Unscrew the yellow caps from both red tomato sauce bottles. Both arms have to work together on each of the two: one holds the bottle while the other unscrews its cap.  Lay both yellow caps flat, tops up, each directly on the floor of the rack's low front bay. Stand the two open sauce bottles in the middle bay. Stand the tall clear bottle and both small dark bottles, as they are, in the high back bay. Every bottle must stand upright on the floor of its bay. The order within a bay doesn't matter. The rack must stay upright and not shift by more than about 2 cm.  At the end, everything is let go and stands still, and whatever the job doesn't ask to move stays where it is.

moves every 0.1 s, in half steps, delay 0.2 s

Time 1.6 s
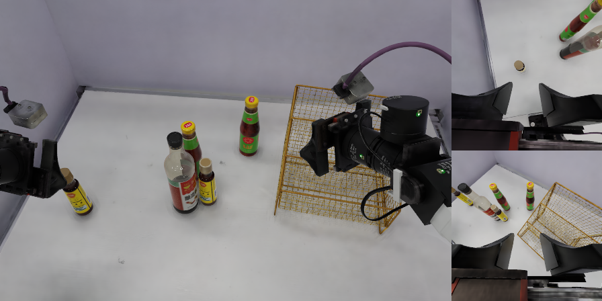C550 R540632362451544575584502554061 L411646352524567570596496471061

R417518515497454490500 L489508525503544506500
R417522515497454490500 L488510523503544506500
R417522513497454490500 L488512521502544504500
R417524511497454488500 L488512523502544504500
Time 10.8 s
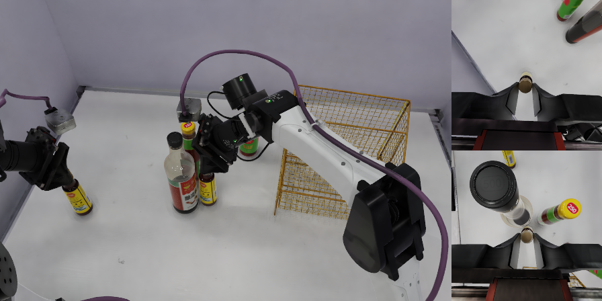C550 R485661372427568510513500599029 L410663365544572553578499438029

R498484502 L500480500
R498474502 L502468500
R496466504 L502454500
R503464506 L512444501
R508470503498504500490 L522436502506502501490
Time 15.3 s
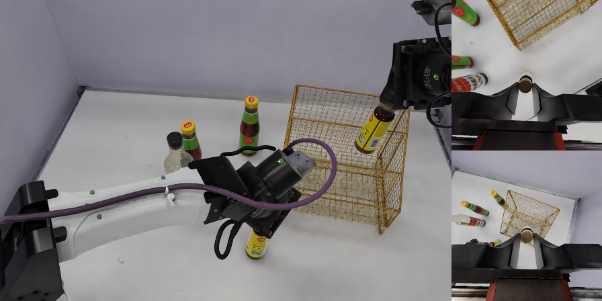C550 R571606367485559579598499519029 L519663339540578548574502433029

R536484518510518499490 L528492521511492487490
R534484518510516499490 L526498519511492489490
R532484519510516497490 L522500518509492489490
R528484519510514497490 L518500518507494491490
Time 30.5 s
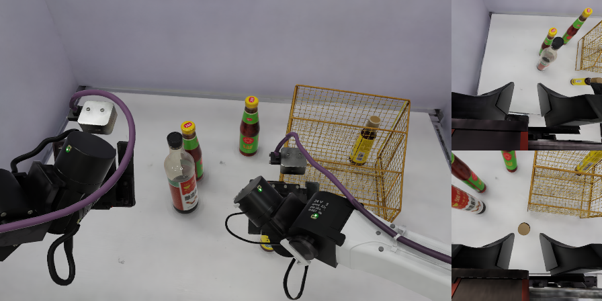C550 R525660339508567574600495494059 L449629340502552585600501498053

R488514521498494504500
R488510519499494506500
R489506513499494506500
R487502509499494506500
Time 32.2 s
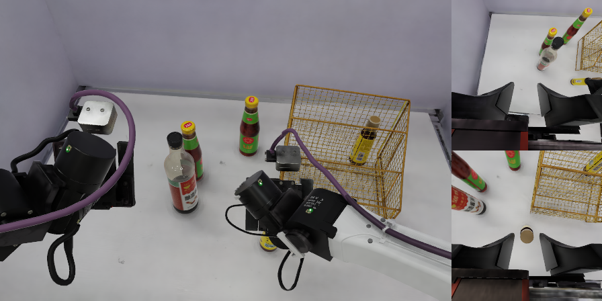C550 R523663342505568573600496497059 L449629340502552585600501498053

hold
hold
hold
R502500500500500500460
R502500500500500500460
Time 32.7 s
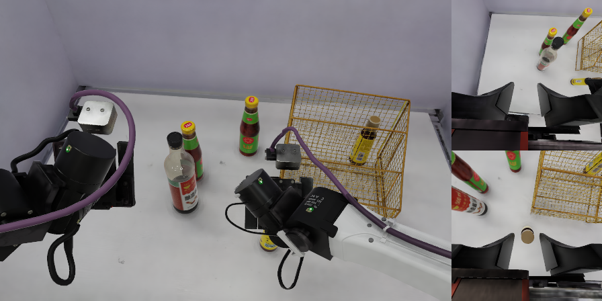C550 R523662343504568573600497497059 L449629340502552585600501498053

R502500500500500500460
R502500500500500500472
R500500498500500500472
R500500498500500500472
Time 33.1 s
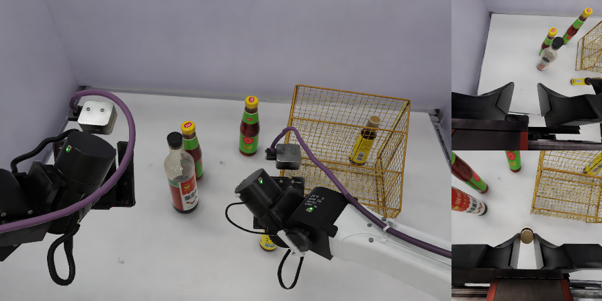C550 R523662343504568573600497497028 L449629340502552585600501498053

R500490500
R500480500
R500468500
R500456500
R502444502
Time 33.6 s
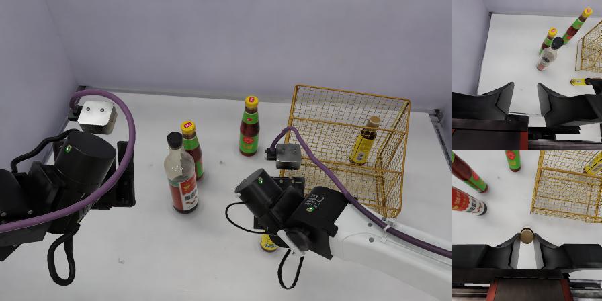C550 R523662343505568573600496497028 L449629340502552585600501498053

R506440501504500502490
R514434498504498502490
R520426496506496501490
R530408495508496501490
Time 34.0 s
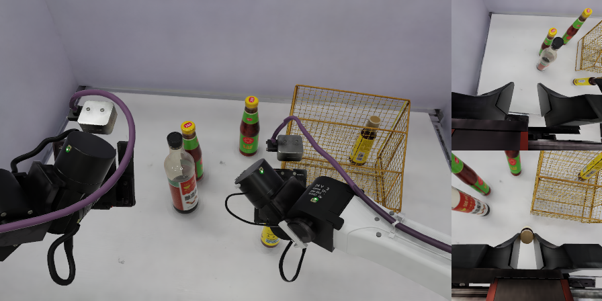C550 R523656343505568573600496497029 L449629340502552585600501498053

R536394496510494503490
R544380497510494503490
R552376498510492501490
R559380504508490499490
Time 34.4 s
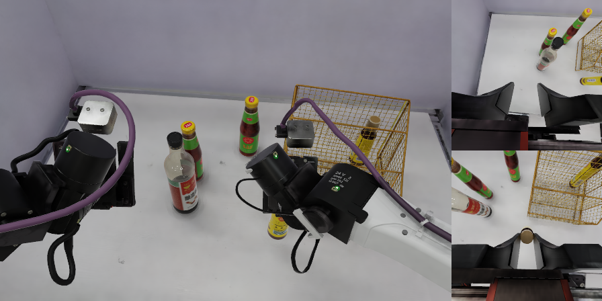C550 R527645343503567574600496499029 L449629340502552585600501498053

R563386509508490499490
R562404517508490499490
R557418524508488497490
R552432533508486499490
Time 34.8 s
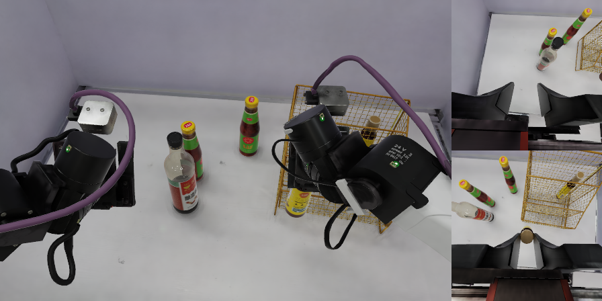C550 R536628346502563577600497499029 L449629340502552585600501498054

R547436539510486501490
R543440548512486501490
R538440552512486503490
R533440561512486503490
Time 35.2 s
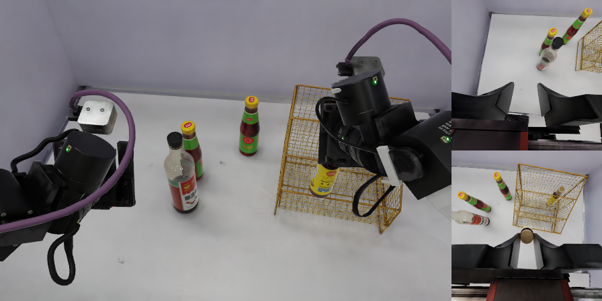C550 R547620351502562578600496500029 L449629340502552585600501498054

R531442565515486504490
R513454547512486503490
R511456543513486505490
R507452542515486504490
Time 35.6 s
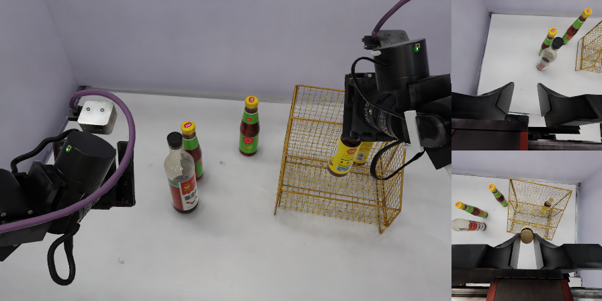C550 R556615360502561579600496501029 L449629340502552585600501498054

R509448545515486506490
R508456535515490504490
R501460530513490505490
R497464525513490505490
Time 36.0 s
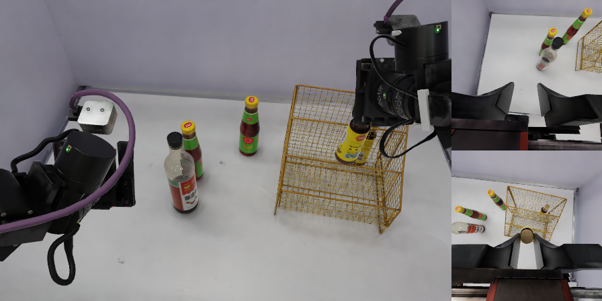C550 R560612365500560580600496503029 L449629340502552585600501498054

R501460526513492505490
R503462526515492504490
R501462524513492505490
R498464522513492505490
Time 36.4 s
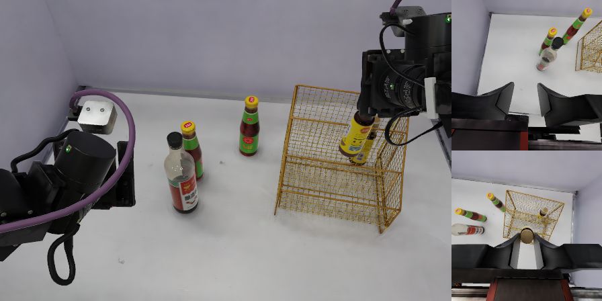C550 R562610368498560580600496505029 L449629340502552585600501498054

R499462524515494504490
R498464520514494502490
R494466517512494503490
R492466515512494503490
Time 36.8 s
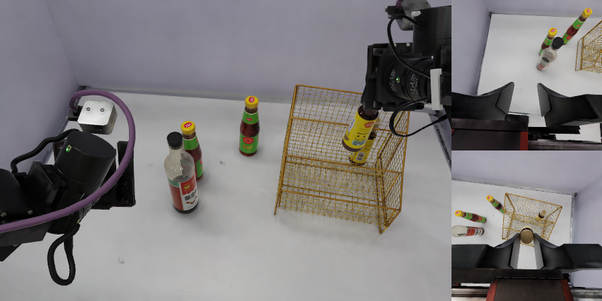C550 R564609370498559581600497505029 L449629340502552585600501498054

R489468513513494505490
R491472509513494505490
R491472509513494505490
R491472509512496503490
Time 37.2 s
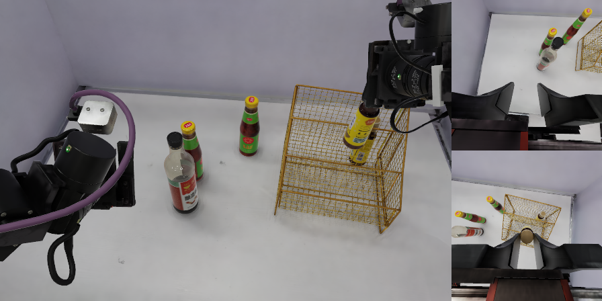C550 R564608371497559581600496506029 L449629340502552585600501498054

R491472509512496503490
R493474509512498503490
R493476507510498503490
R494480503508498501490
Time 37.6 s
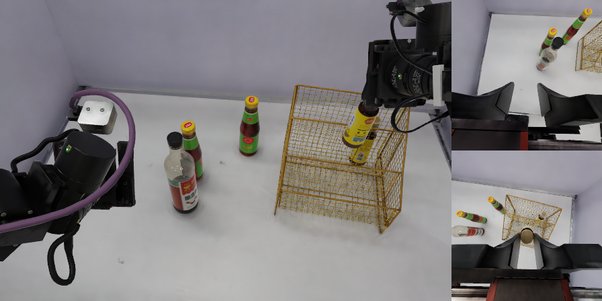C550 R564608371496558581600497507029 L449629340502552585600501498054

R498486500
R498492498
R500496496
R500498496
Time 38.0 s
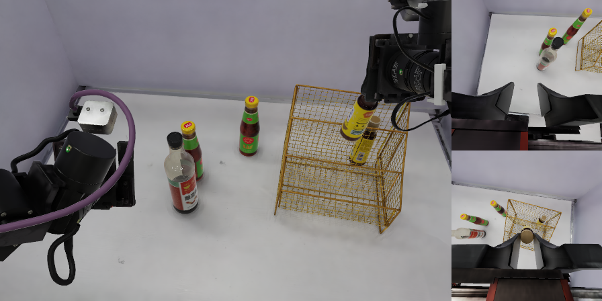C550 R563606373495555584600498508029 L449629340502552585600501498054

R502498496
R502498496
R502498496
hold
hold
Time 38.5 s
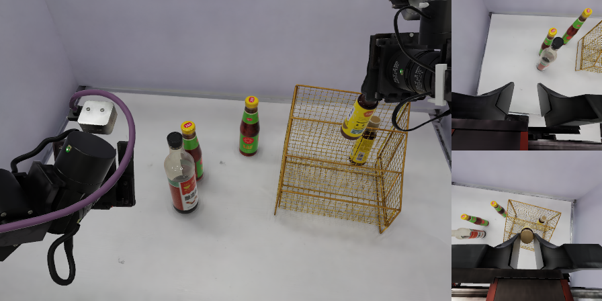C550 R563605372495554584600498508029 L449629340502552585600501498054

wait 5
R500504498
R504504518
R510502535
R513504561
R517516583
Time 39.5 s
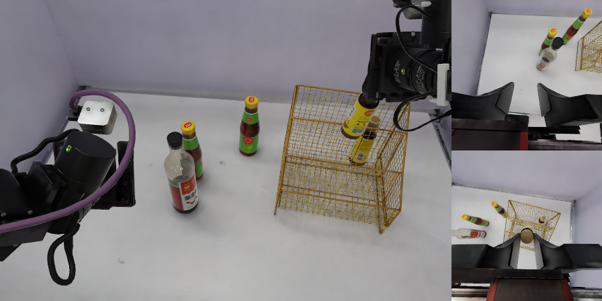C550 R563603372494553584600497508029 L449629340502552585600501498054

R518534595490504499490
R516542595490506501490
R513554585488510501490
R514566573488514501490
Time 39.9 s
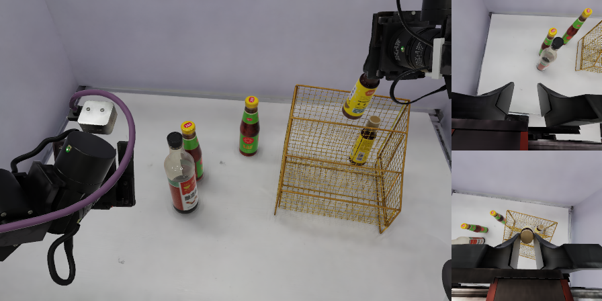C550 R566601384495551586600497507029 L449629340502552585600501498054

R512582555482520500490
R513592545478524500490
R512598539478528502490
R512602535476530503490
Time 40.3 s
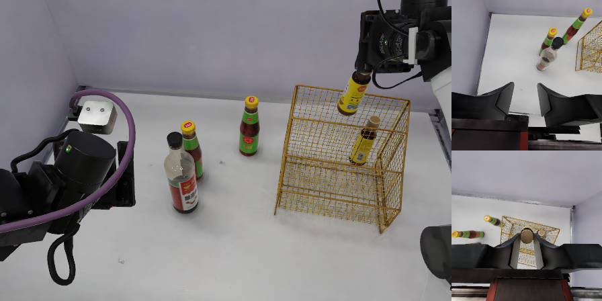C550 R567609394499556583600497503029 L449629340502552585600501498054

R507608527476528505490
R505618526476526503490
R504626518480522502490
R506628513486520502490
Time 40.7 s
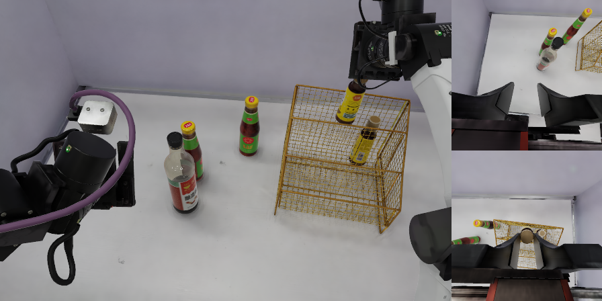C550 R568620399507562578600498493029 L449629340502552585600501498054

R503618512492516501490
R503576506502512502490
R501532508512510501490
R501498508516508502490
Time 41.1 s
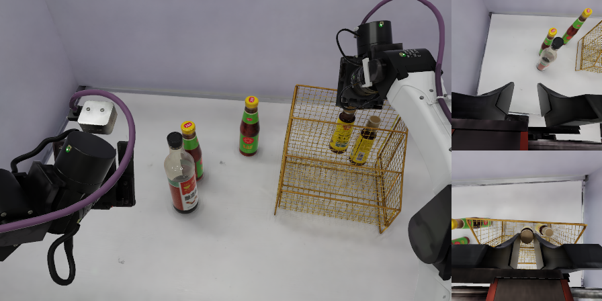C550 R568643399512573567599496487029 L449629340502552585600501498054

R501500506514508500490
R502512502508508501490
R502528496504508500490
R503532494500506500490
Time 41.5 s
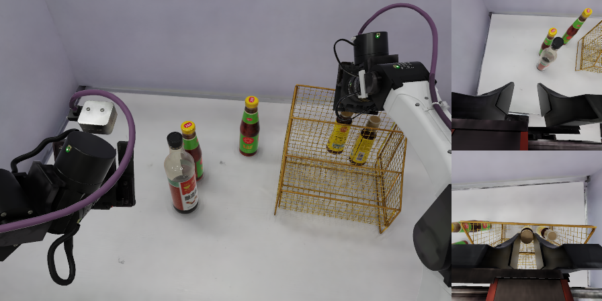C550 R568645401512569571599497486029 L449629340502552585600501498054

R503528494500506500490
R503520494502506500490
R501520494502506500490
R503520492502506500490
